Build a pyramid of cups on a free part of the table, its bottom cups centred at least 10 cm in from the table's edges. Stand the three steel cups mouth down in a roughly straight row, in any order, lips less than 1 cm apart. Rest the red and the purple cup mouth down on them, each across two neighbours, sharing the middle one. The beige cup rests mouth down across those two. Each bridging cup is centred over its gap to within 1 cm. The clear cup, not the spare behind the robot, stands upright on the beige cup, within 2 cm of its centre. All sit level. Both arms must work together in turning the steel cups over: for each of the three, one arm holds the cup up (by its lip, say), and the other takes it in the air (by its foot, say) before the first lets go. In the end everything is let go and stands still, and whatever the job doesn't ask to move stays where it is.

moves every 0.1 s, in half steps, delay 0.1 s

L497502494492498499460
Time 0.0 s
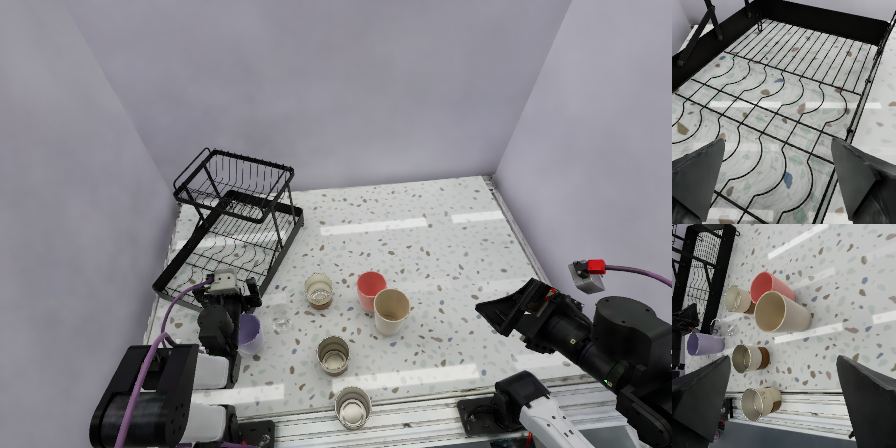C551 R570645314468546583581559499089 L430689358485509598599504515089

L495506489482496498460
L501480488478494498460
L507450493480492498484
L536454497470492497488
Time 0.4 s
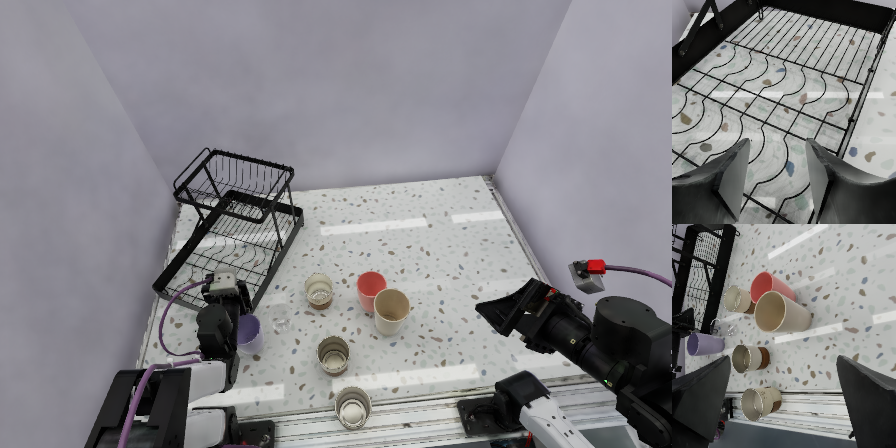C551 R570645314468546583581559499089 L430686356484514598599505515039

L565478496458494496500
L555516491454494496500
L552534481450492497500
L548528476452490496500
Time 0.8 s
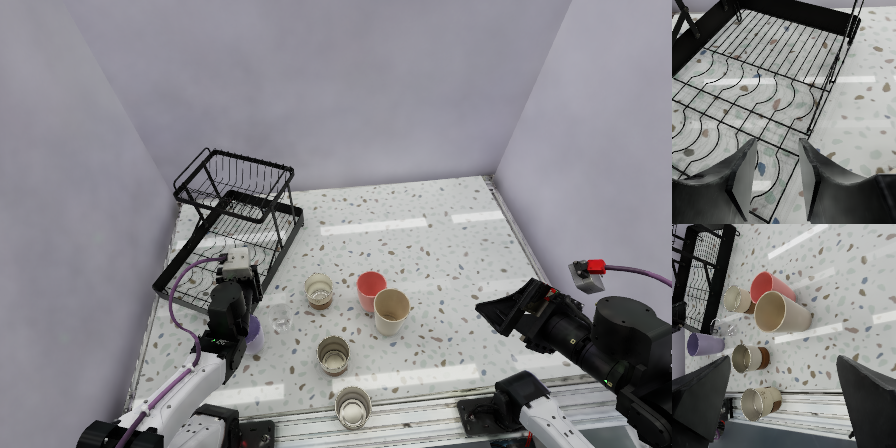C551 R570645314468546583581559499089 L442682357487529595599505512035

L546512482460490496500
L562500478460494494500
L561502469458492494500
L551504469462492495500
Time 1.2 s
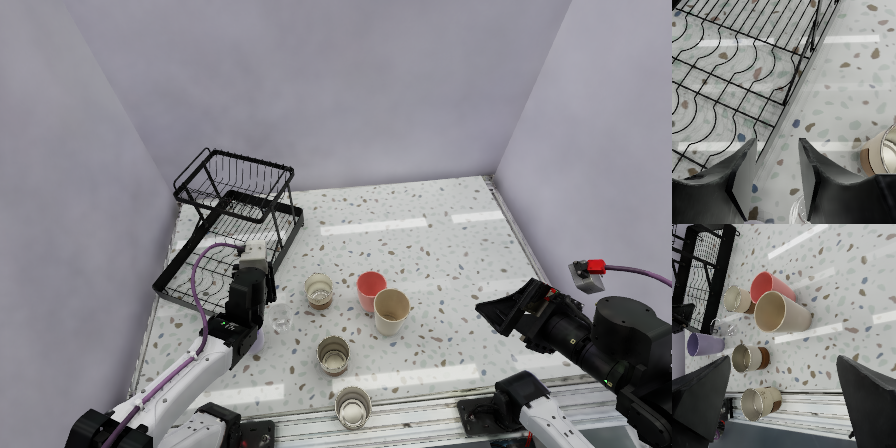C551 R570645314468546583581559499089 L452683355489547588599505510035

L554504459462492495500
L549506448458492494500
L547502452462492497500
L551498442462494495500
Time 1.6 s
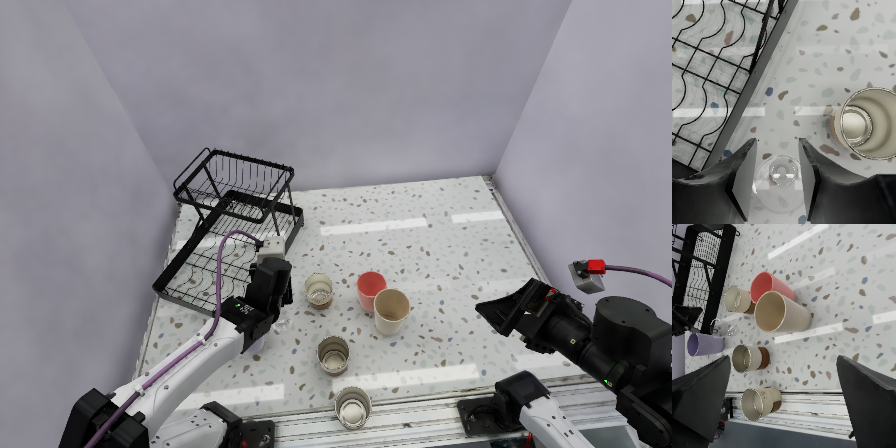C551 R570645314468546583581559499089 L461684350491561579600504508035

L546502432460492494500
L543502430460494496500
L545500424460494494500
L544500416460494494500
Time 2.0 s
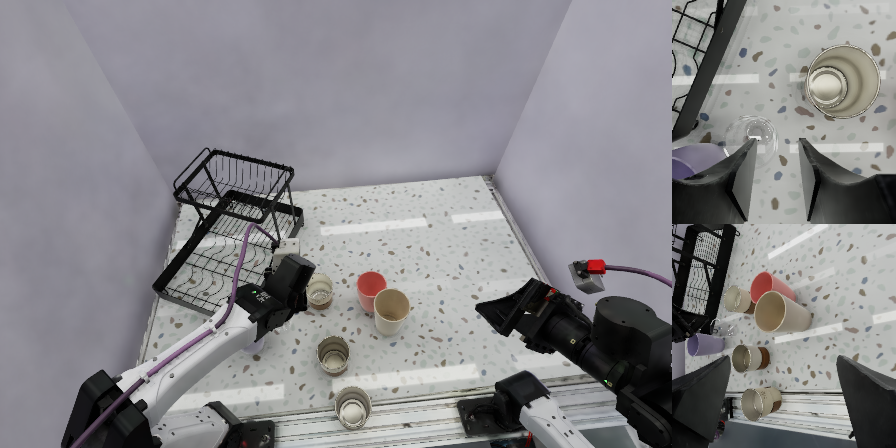C551 R570645314468546583581559499089 L471684341493575566600503507035

L546498410459494492500
L545496406461494492500
L543496407461494492500
L536496409464494495500
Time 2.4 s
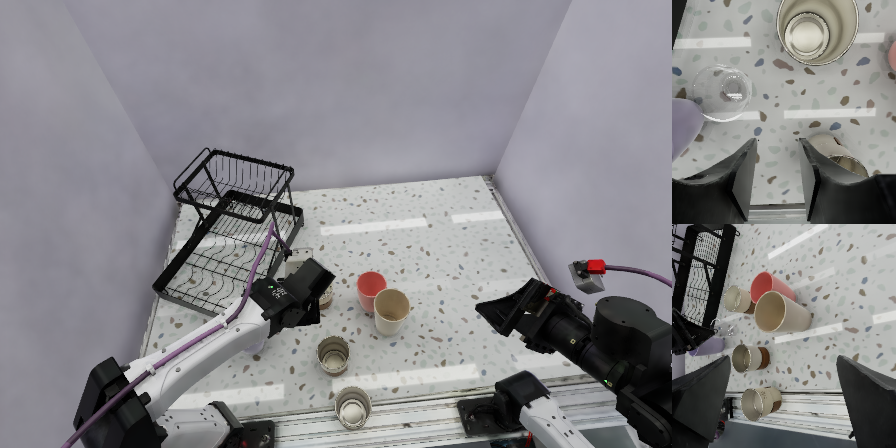C551 R570645314468546583581559499089 L478684331496584554600501506035

L527494426470494497500
L522496438476494498500
L519496449480494498500
L518496455482496498500
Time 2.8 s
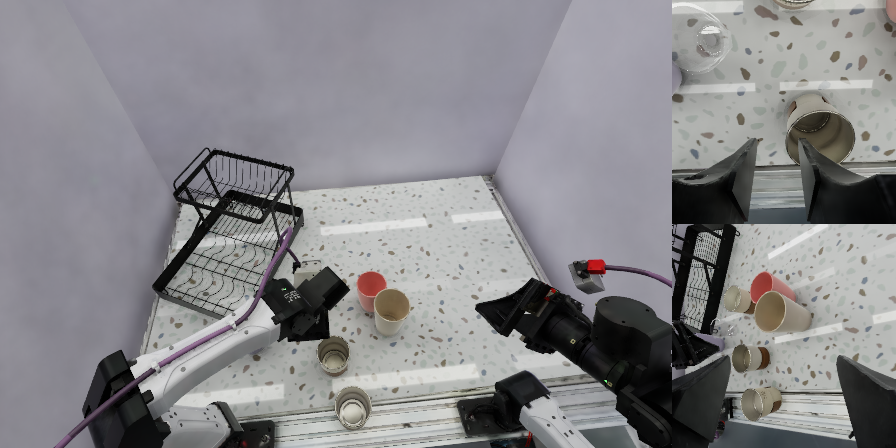C551 R570645314468546583581559499089 L483685320498591541600499507035

L519494464486496499500
L517492469488498499500
L515492473490498499500
L510490481492498499500
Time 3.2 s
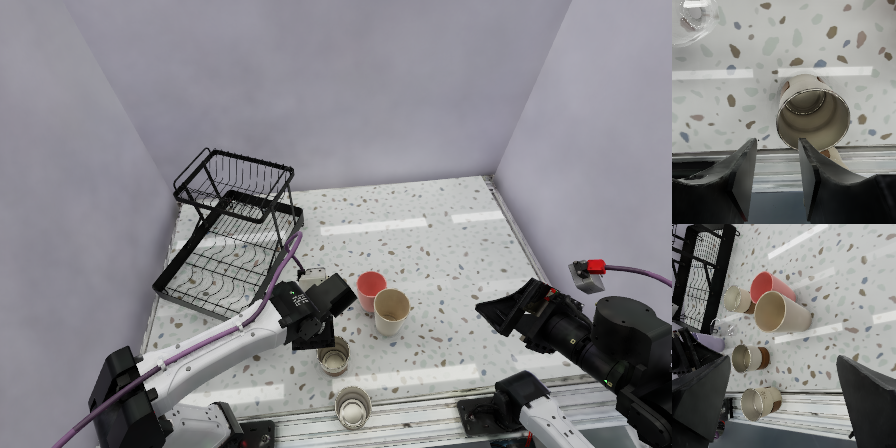C551 R570645314468546583581559499089 L486686316498593536600499507035

L505496488
L503500492
L503506494
L502508496500500502500
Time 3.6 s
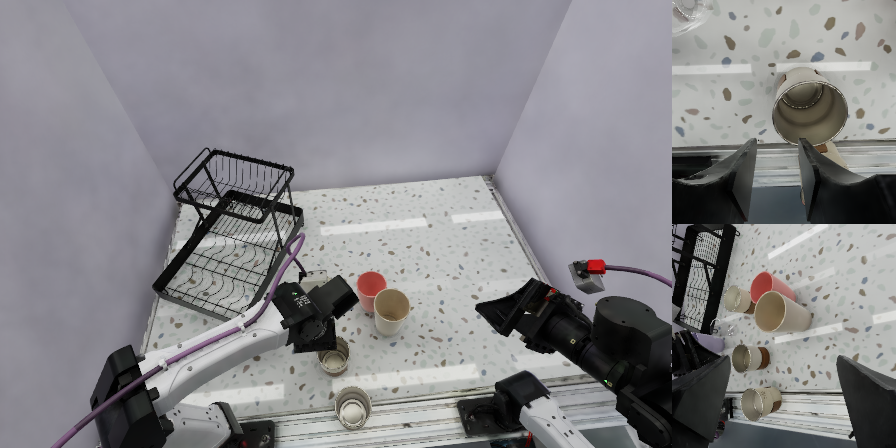C551 R570645314468546583581559499089 L487686315499594534600498508035

L502508496
L500508496
L498508496
L496508496
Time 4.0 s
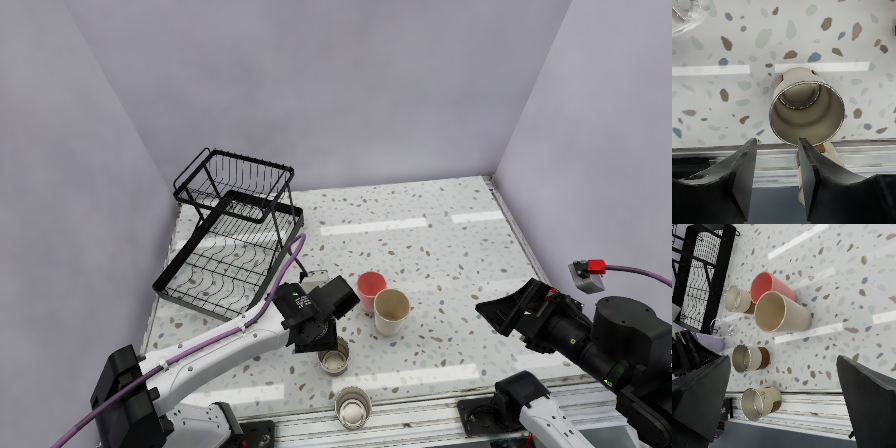C551 R570645314468546583581559499089 L487686315500594535600497507035

L496506496
L496506496
L496506496
L496504496
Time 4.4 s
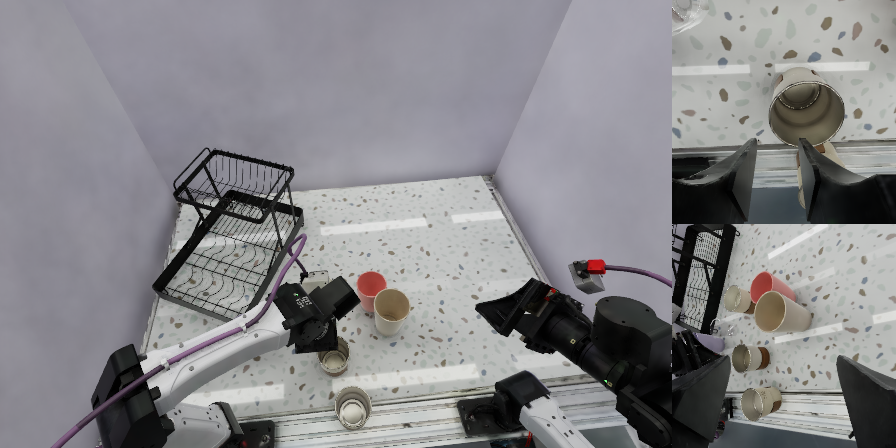C551 R570645314468546583581559499089 L487687314499594535600498507035

L494502497
L496500500
L494500499
L494500499
L496500500
L496500500
L496498500
hold
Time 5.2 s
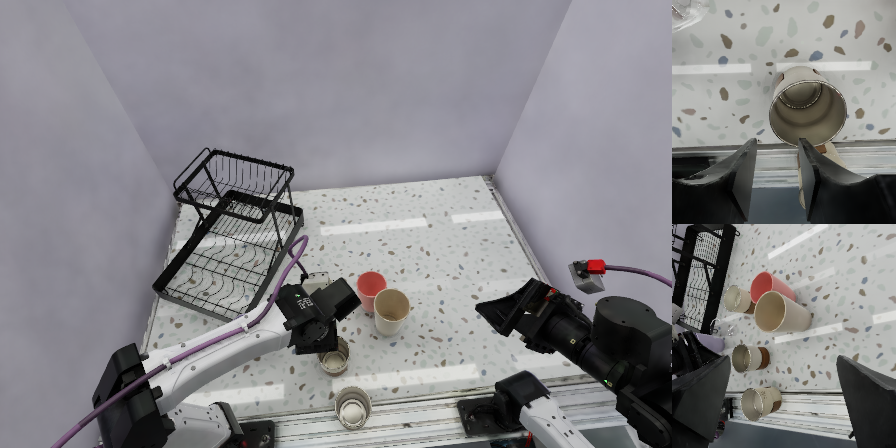C551 R570645314468546583581559499089 L487687314499594534600499508035

hold
hold
hold
hold
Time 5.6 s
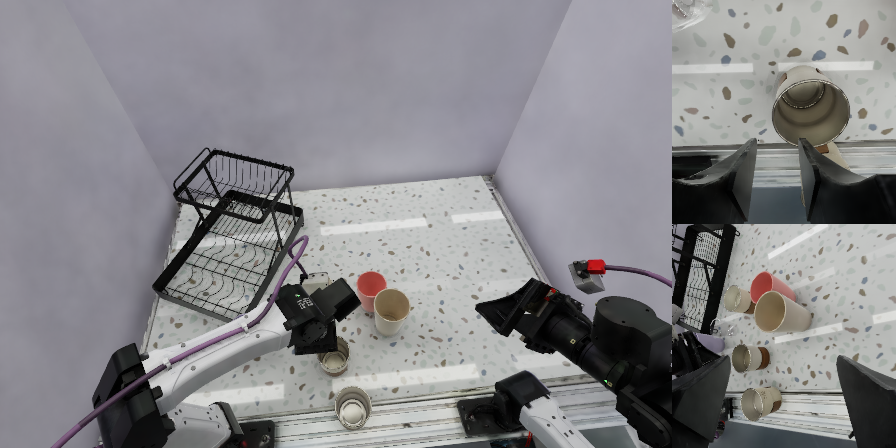C551 R570645314468546583581559499089 L487687314498594534600499508035

hold
L507504511502502496500
L512508519507504493500
L508526521507504493500
L504544520505502492500
L503550516505500494500
L507544517505498492500
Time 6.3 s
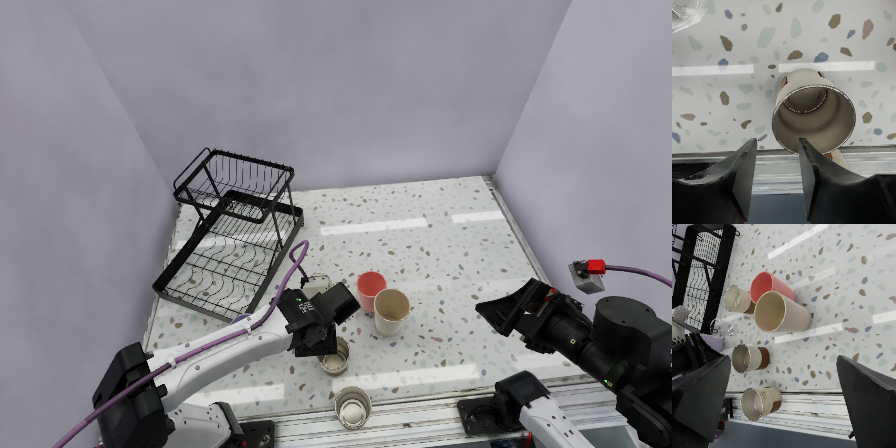C551 R570645314468546583581559499089 L486692314498594534600500507035

L512530517505500492500
L511526515503500494500
L509524513
L503524508
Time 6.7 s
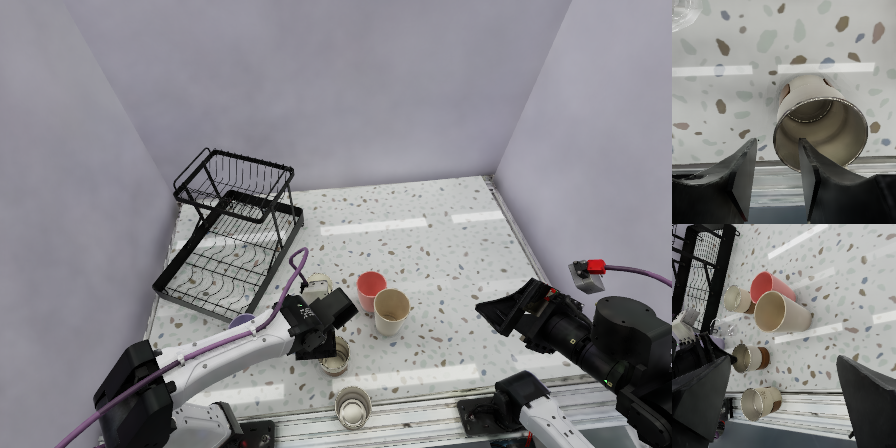C551 R570645314468546583581559499089 L486697314498594535600499507035

L501524508500500498500
L503516508
L505514511
L501516508
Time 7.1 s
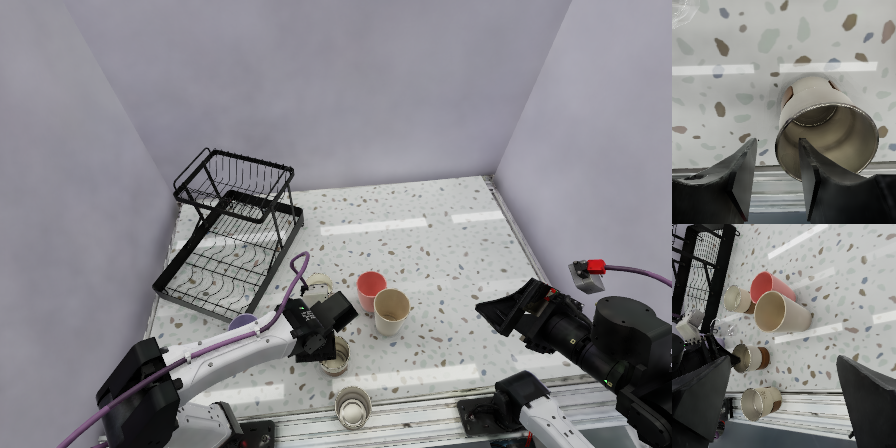C551 R570645314468546583581559499089 L486700314498594534600500507035

L499520506500500498500
L501516508
L505508511
L505504511
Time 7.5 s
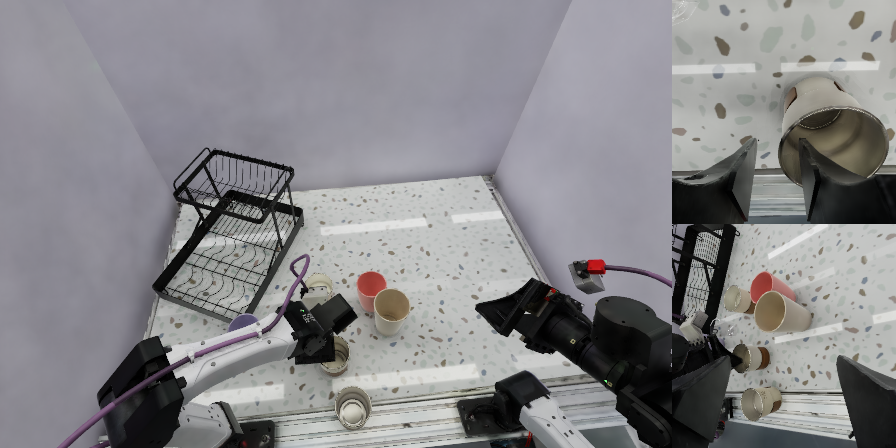C551 R570645314468546583581559499089 L485702314497594534600501507035

L505504511
L503504510
L503504510
L503504508
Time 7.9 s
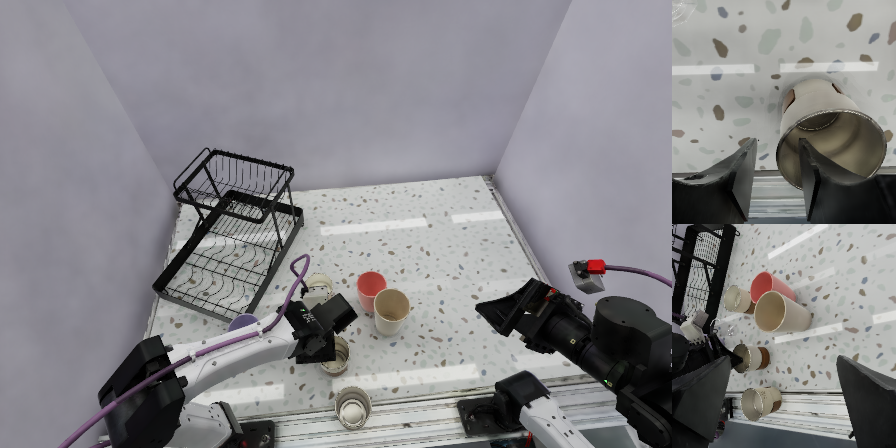C551 R570645314468546583581559499089 L485702314498594534600500507035

L502502504
hold
hold
hold
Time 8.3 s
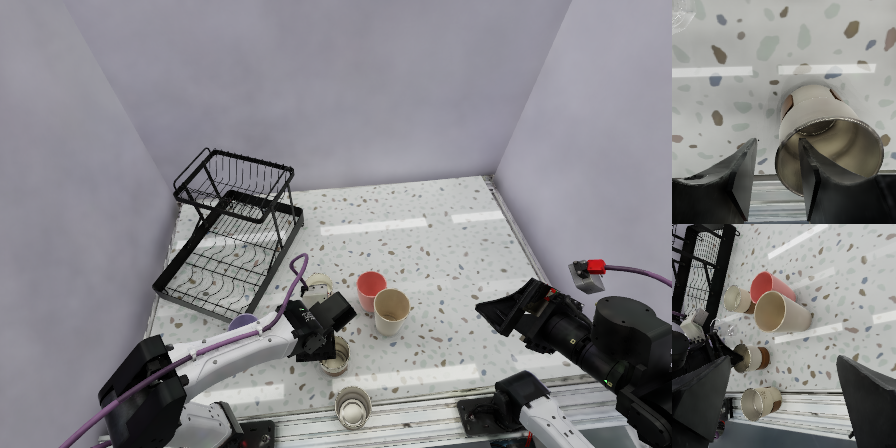C551 R570645314468546583581559499089 L486702315498594535600499507035

hold
hold
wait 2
L500500498498500500466
L500500498500498500466
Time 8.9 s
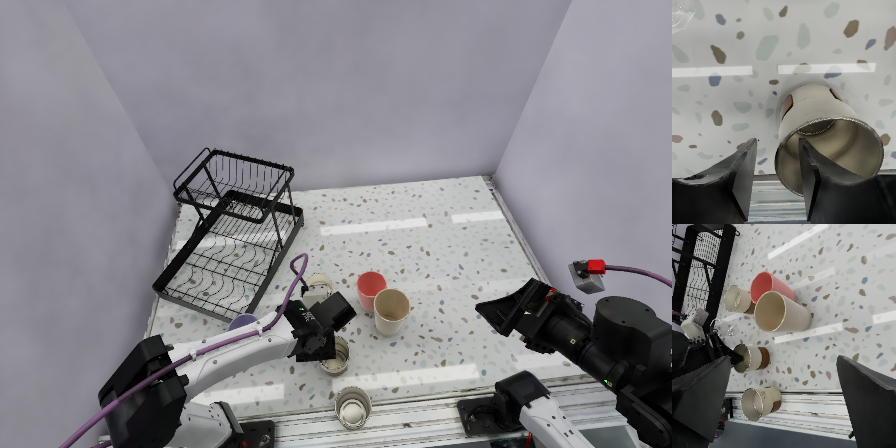C551 R570645314468546583581559499089 L486702315499594535600499507024

L500500498500498500477
L500500498500498500494
L500500498500500500495
L500500498500500500495
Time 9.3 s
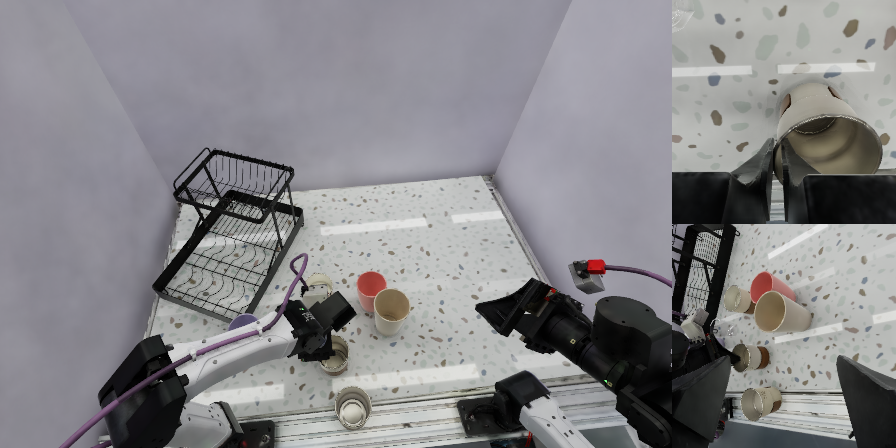C551 R570645314468546583581559499089 L486702315499594534600499507006

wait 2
L491500493498500504495
L483498486495500508495
R489494513499500506500 L483482486493500507495
R480488524499500512500 L483466484493500507495
R464474547500500524500 L489440489494500501495
R450464566503500534500 L504414498499502492495
R450460562505498535500 L515412507503502484495
R444452565508494541500 L521410516507502468495
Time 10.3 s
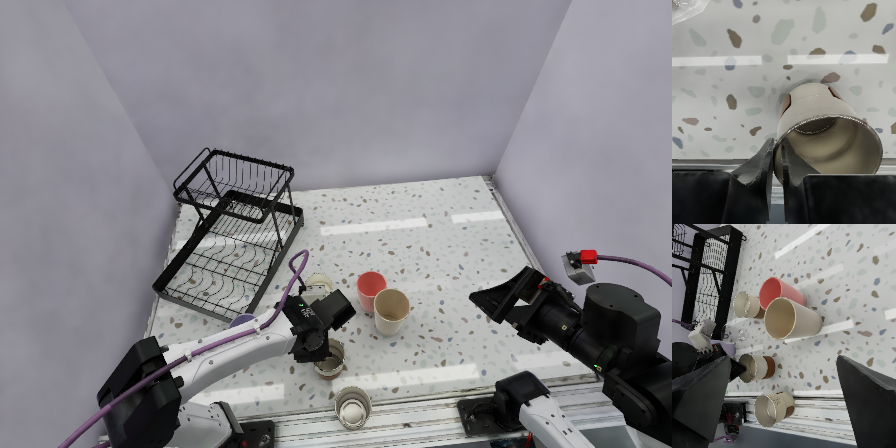C551 R566644321465546582575566495089 L484696313497595531600501507006

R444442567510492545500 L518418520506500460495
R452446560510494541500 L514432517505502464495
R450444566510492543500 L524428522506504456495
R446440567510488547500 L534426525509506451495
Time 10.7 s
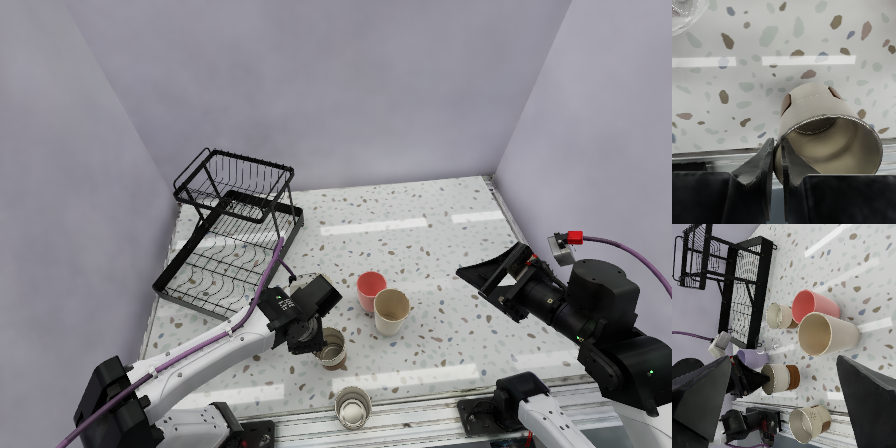C551 R560639330457539582563578496089 L484689315509595531599487510005

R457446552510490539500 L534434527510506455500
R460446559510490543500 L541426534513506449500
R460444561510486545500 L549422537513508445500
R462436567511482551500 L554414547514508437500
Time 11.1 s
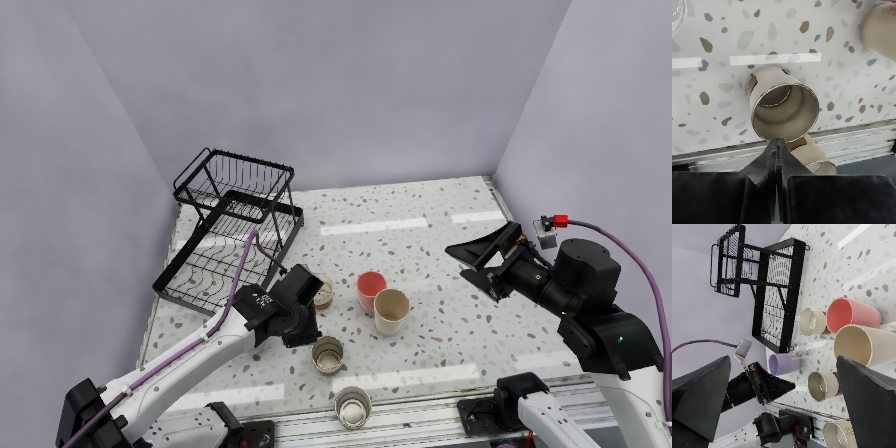C551 R555636338450532581550587497089 L486683317524592532595471512000

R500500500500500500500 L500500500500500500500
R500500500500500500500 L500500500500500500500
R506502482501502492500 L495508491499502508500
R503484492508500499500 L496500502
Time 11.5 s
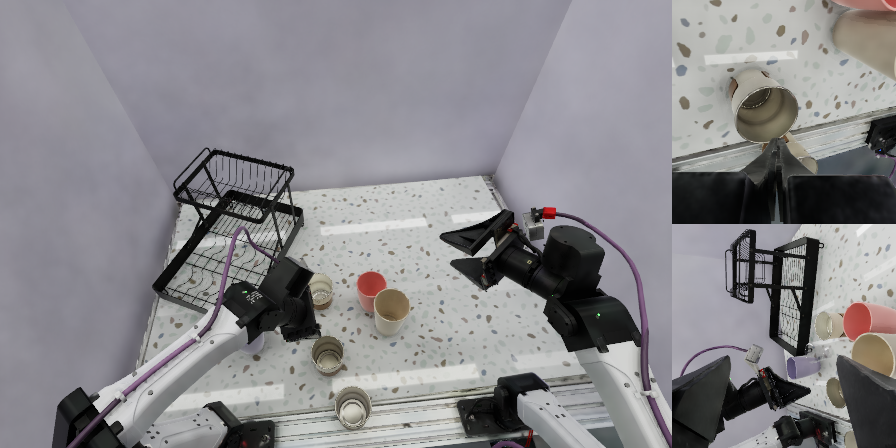C551 R554635342447529580542591495089 L487681319532589532592463512000

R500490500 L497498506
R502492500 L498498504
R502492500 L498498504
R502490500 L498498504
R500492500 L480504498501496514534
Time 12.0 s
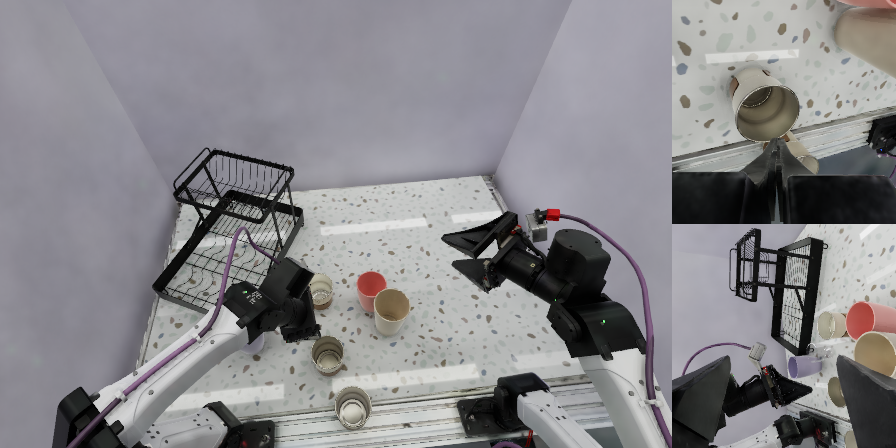C551 R554635342447529580542591495089 L487681319532589532592463512000

R500492500 L467510493500496526534
R500492500 L467510491500496526529
R500492500 L468506493503498534500
R500490500 L477498492505502539500
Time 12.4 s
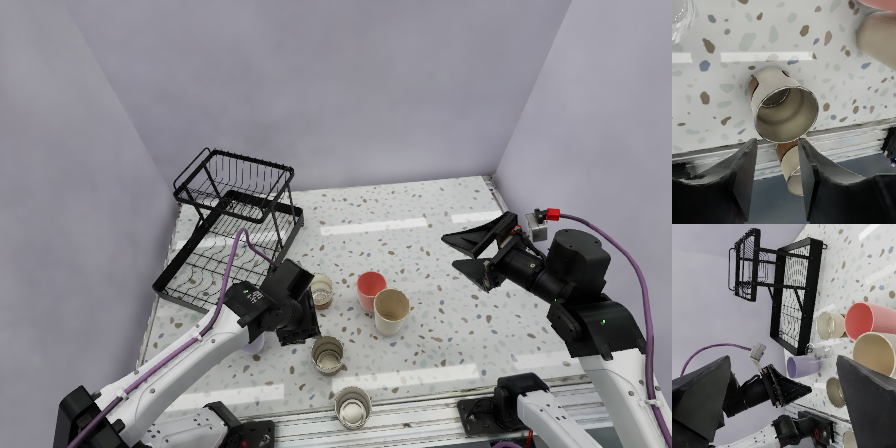C551 R554635342447529580543590496089 L482684318521593531595473515034

R500492500 L480494494508506543500
R500492500 L484486499510506543500
R500492500 L490490503511504535500
R500492500 L497494508512502525500
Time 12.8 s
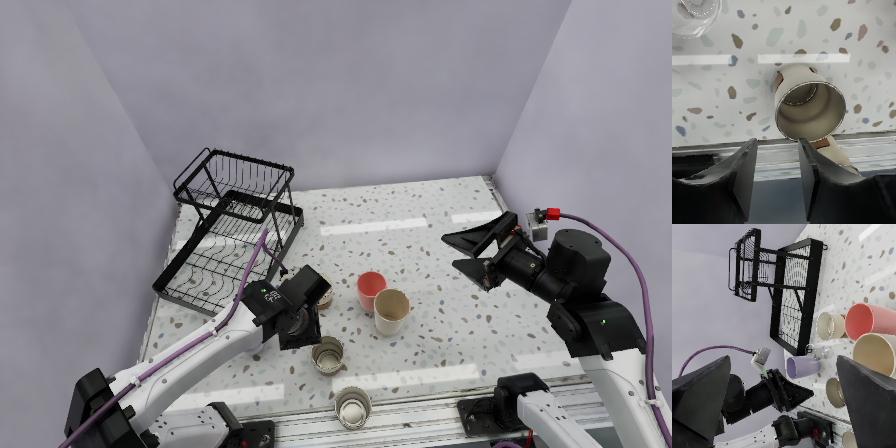C551 R554635342447528580543590496089 L481685315506595531599490510034

R500494500 L503496510510500517500
R500496500 L505498511509500509500
R500494498 L505500509508500505500
R500496498 L505502507
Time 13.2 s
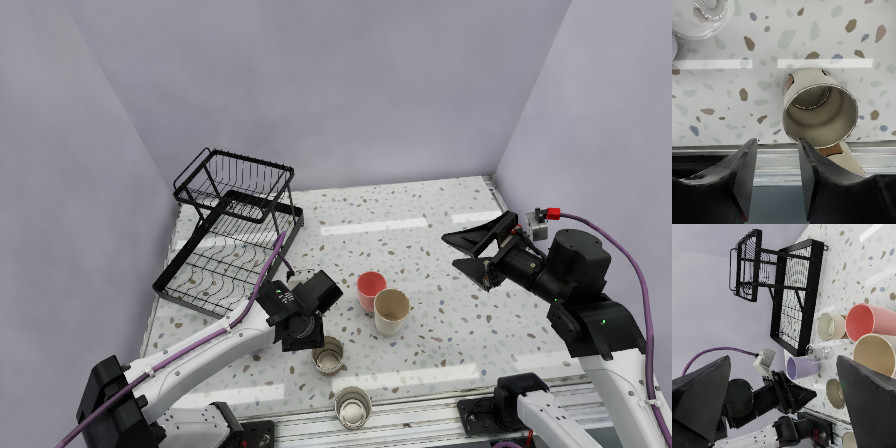C551 R554635342447528580543590497089 L480687315498595532600498509034

R500496500 L506502505
L506502505
L506500505
L505498507
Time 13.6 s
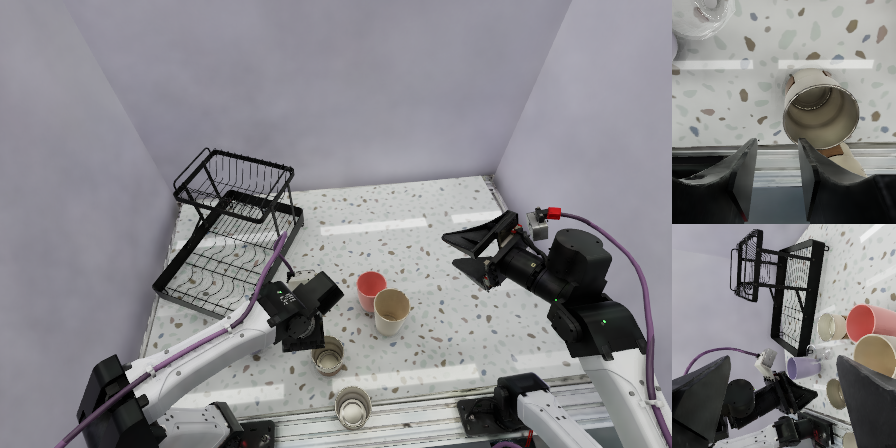C551 R554635342447528580543590497089 L480687315498595533600499509034

L505498507
L505498507
L504498504
hold
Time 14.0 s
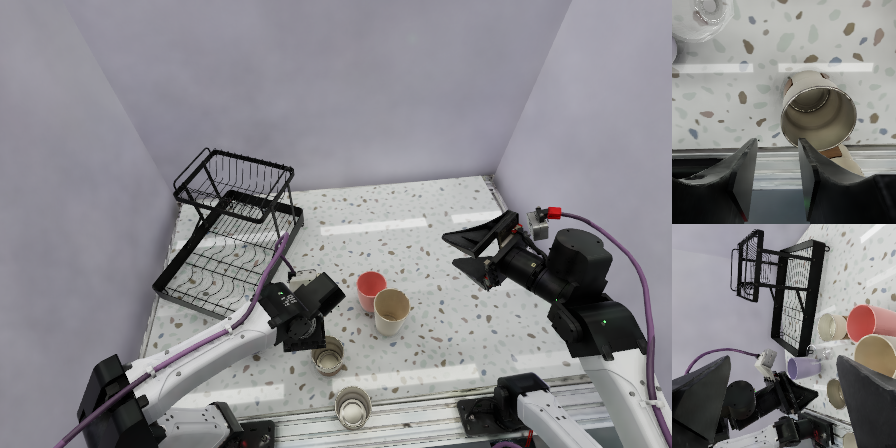C551 R554634342447528580543590497089 L481687316498594535600499509034

hold
hold
hold
L511518507500502496500
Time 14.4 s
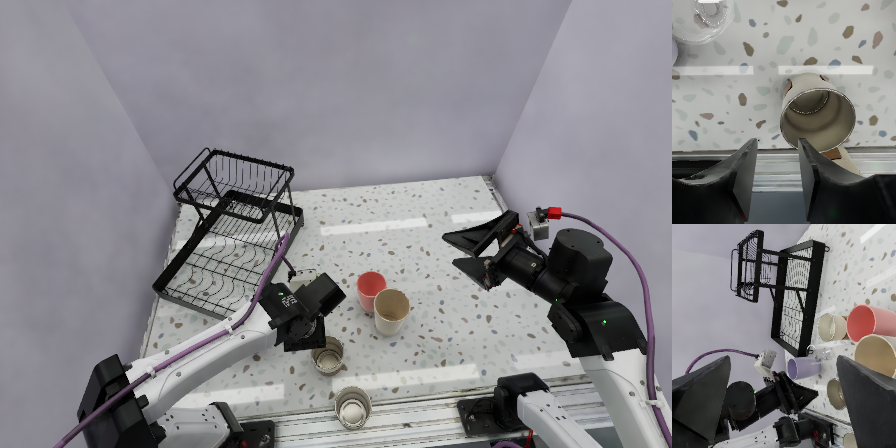C551 R554634342447528580543590497089 L481687316498594535600499509034

L523536514503502490500
L523552508503502492500
L518556502499502494500
L516536499499502494500
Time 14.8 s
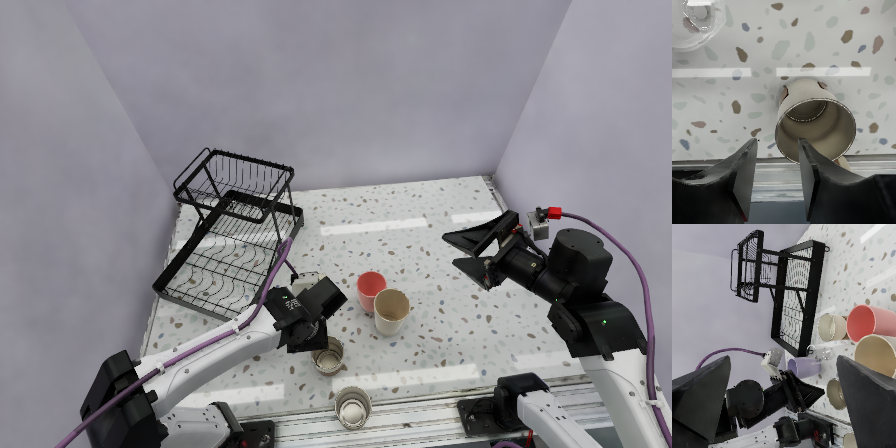C551 R554634342447528580543590497089 L482693317499593536600498509034

L512528501498502496500
L510526499
L506528497496504498500
L501528492
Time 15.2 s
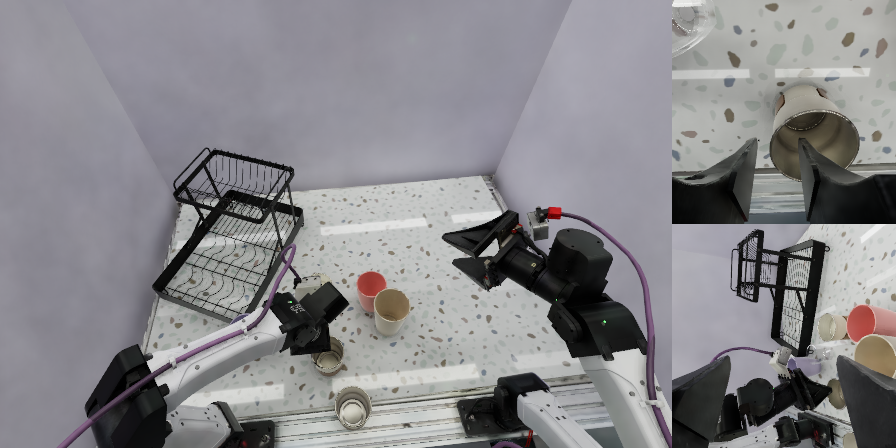C551 R554634342447528580543590497089 L483697317499593536600498509034

L499522492496502500500
L499520492
L499516492
L497518492496502502500
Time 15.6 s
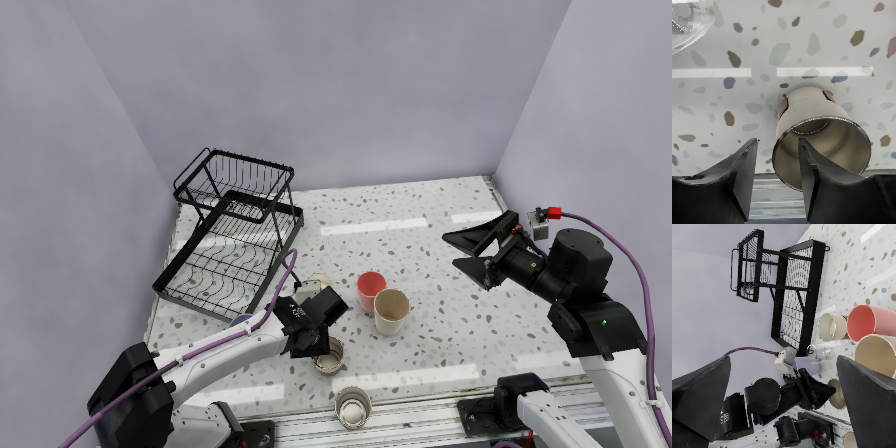C551 R554634342447528580543590497089 L483700317499593536600498509034

L497518492
L499514492
L499510492
L501506494
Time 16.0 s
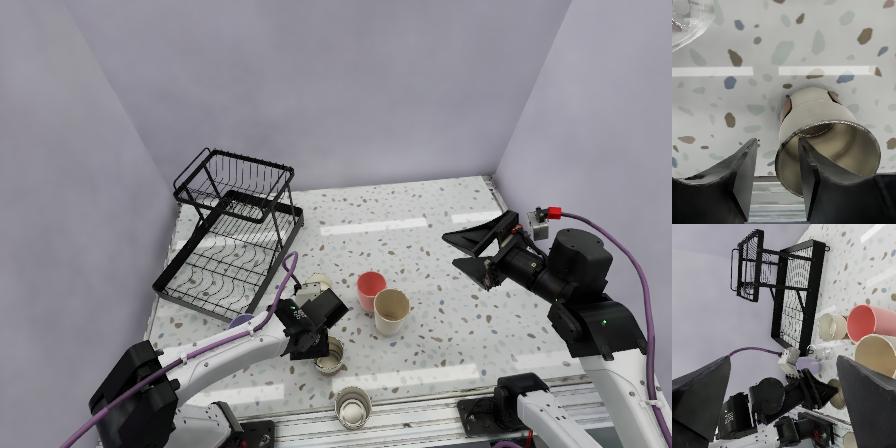C551 R554634342447528580543590497089 L482702316498594535600499509034

L500504496
L499504494
L499504494
L499504494
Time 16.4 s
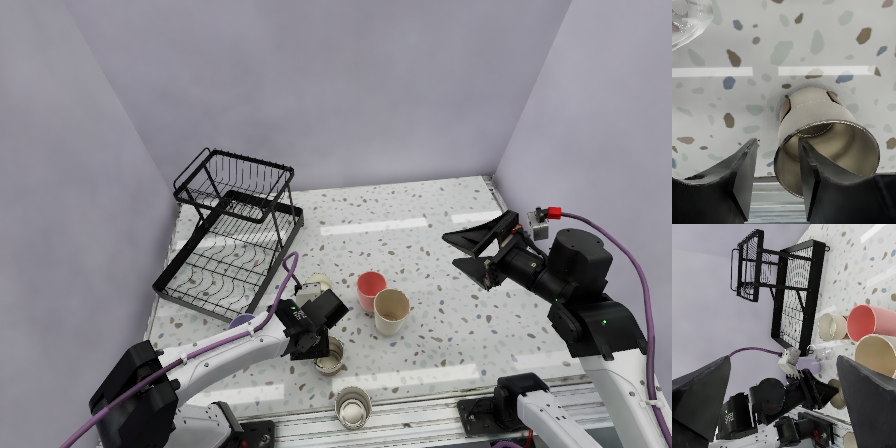C551 R554634342447528580543590497089 L482702316498594535600499509034

L500502496
hold
hold
L502500498498502500466
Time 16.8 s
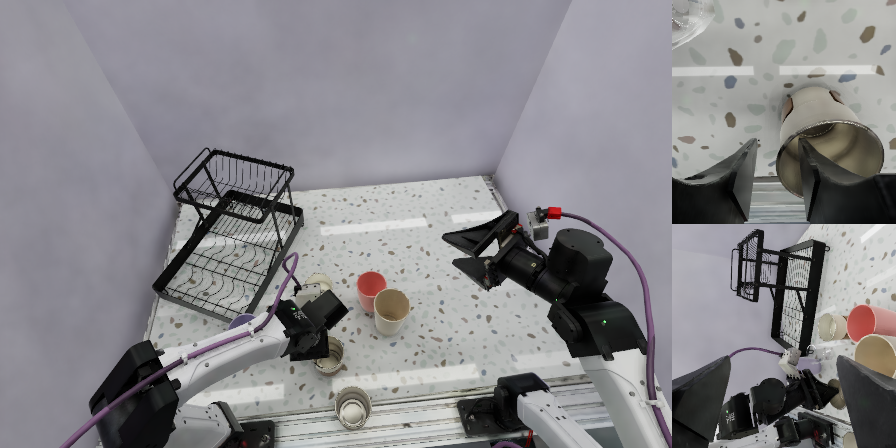C551 R554634342447528580543590497089 L482702316498594535600499509034

L500500498498502500466
L500500498498500500477
L500500500498500500494
L500500500498500500494
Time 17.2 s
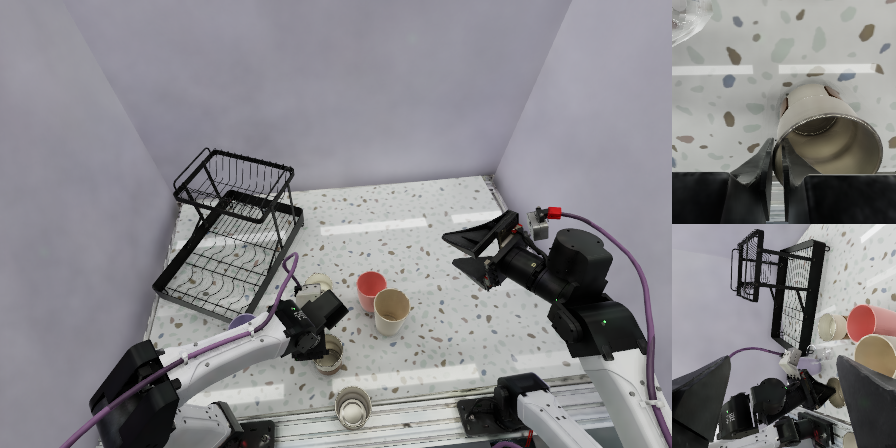C551 R554634342447528580543590497089 L482702316498594534600499508007

L500500500498500500494
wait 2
R498498498 L493498491496502504494
R496496498500498502500 L485498487493502507494
R492488503503492508500 L486482483491502507494
R489480509505488514500 L486466481489504505494
R488472521506482525500 L497438490492504499494
R487472533505478531500 L510412505499504492494
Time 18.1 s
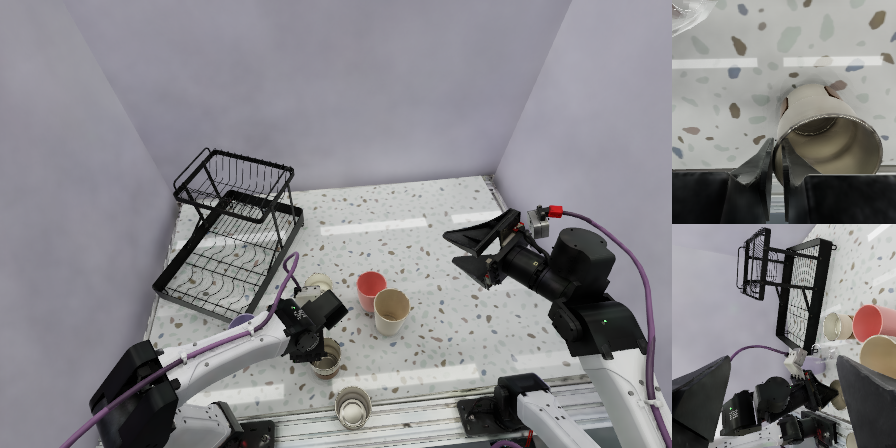C551 R553631343443523579538592501089 L480701312496596529600502506007

R485480531503478530500 L517410514503502486494
R483488531501476530500 L524408526506500476494
R484490527499476530500 L523410532507498470494
R487492527499478530500 L529410539507498467494
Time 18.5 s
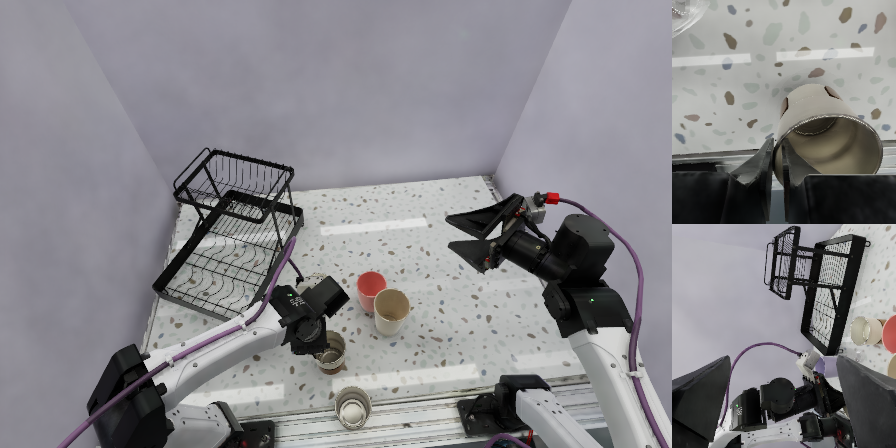C551 R553628349436514575527596504089 L484692315502596528600496505007

R489492529499478530500 L538404546510500459494
R489496529499478530500 L544402546510500455494
R491496527497480530500 L544406544510500455494
R494504526496484526500 L550400549512500453494
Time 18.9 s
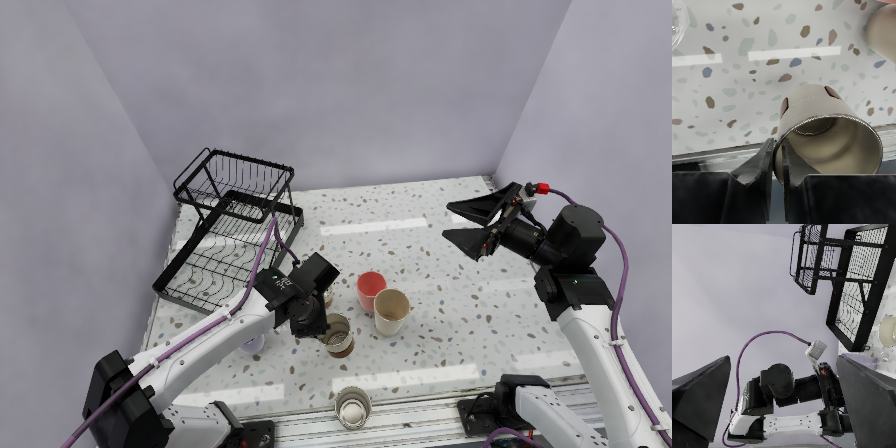C551 R552625355427503568511599507089 L488681322518594529597479508007

R494506518494488522500 L558396551513502449494
R497510514495492516500 L555400553515502451494
R497516510491494509500 L561402558515502447494
R499524508489498505500 L563404560515502447494
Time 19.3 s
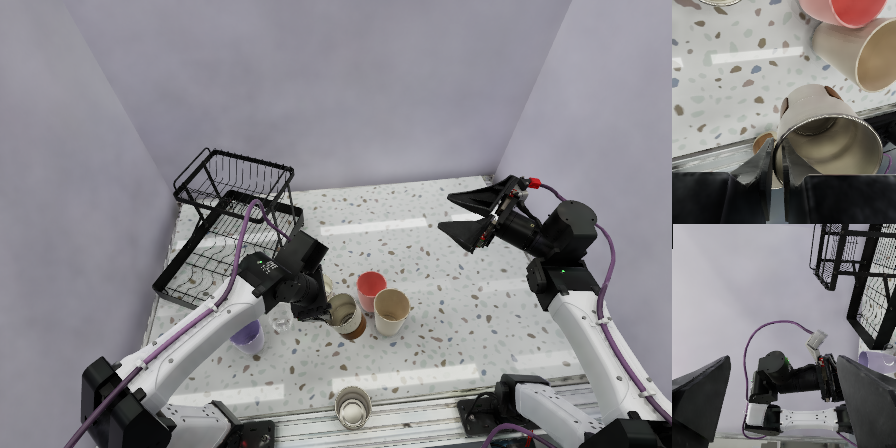C551 R551623357424497565503600508089 L493672326533589530593463508007

R499528506490500503500 L559414558513502451494
R502528504490500503500 L565410562515500447494
R502528504490500503500 L566404566515500443494
R502528504490500501500 L561410560515498447494
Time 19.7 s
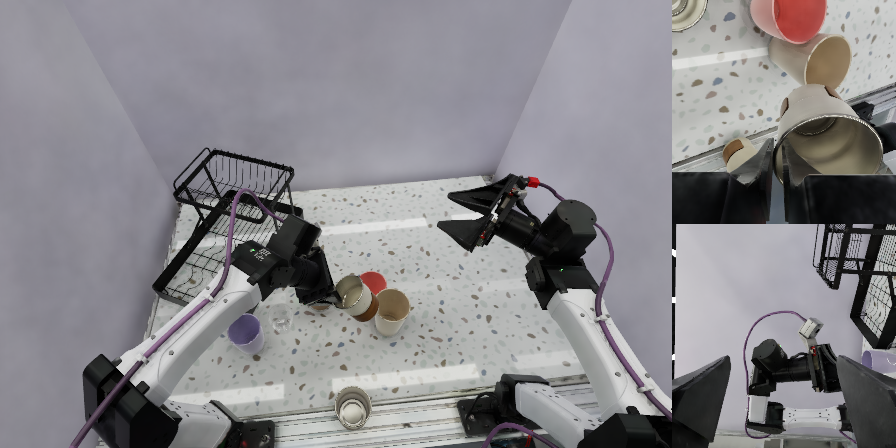C551 R551623357423496564501600507089 L500664333550581531583445508007

R502530504490502501500 L564404566515498443494
R501530506490502501500 L568398568518498439494
R501528506490502501500 L559406560517500447494
R502518504494502501500 L562402566519498442494
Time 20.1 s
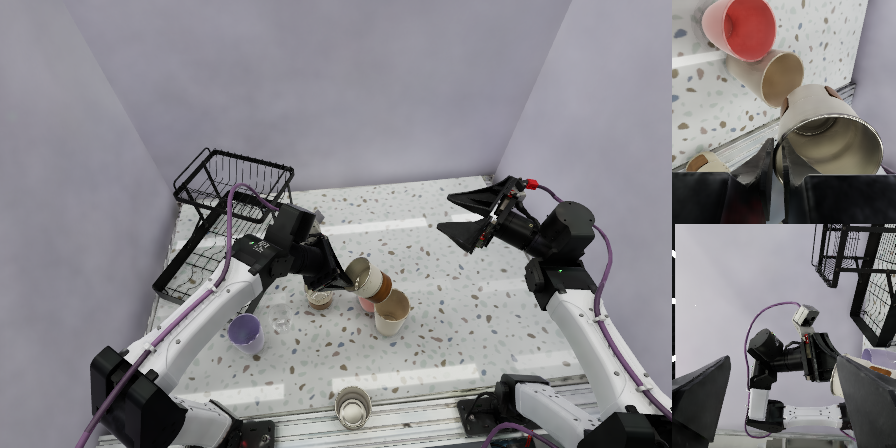C551 R551625357423498564501600505089 L506659339562571532573432509007

R500508504 L568396570520500438494
R500504502 L573394579520498430494
L575398583519500427494
L573404581519500425494
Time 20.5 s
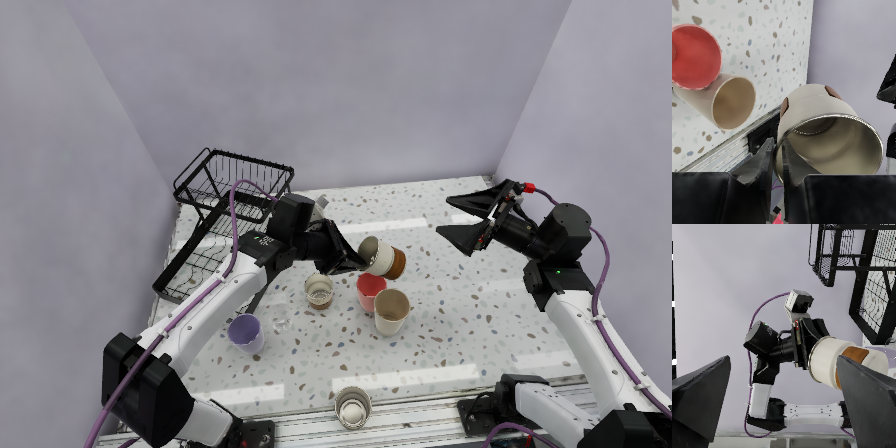C551 R551627357423499564501600503089 L514653348576555536556417508007

L567412574519500427494
L549422553517500441494
L542420546517500445494
L535416539519502449494
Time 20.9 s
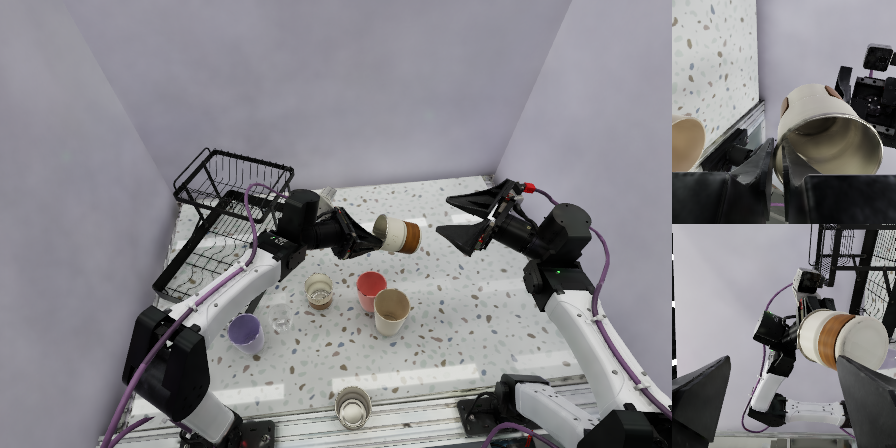C551 R551627358423499564501600503089 L523649358586534538533406508007

L533420537520502452494
L527434533518502457494
L516442520515500467494
L513438515517500471494
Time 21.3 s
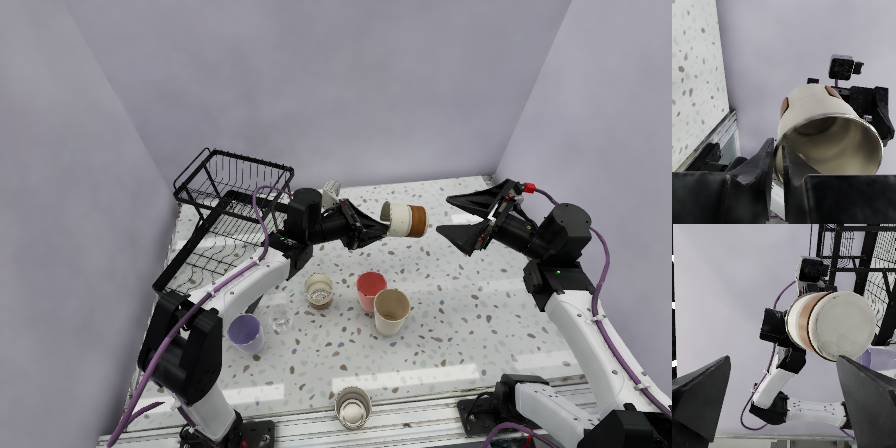C551 R551627358424499565501600503089 L528646365590518539516402506007

L509438511516498473494
L509440513516498475494
L509446513514498475494
L509448515514496477494
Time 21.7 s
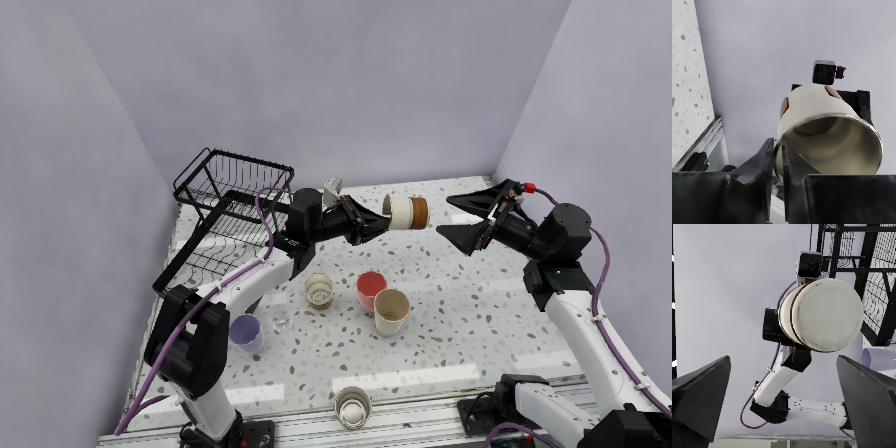C551 R551627358424499565501600503089 L529643366591511540510401504007

L509446517514496477494
L505448512514496479494
L501448508516496481494
L500446504515496485494
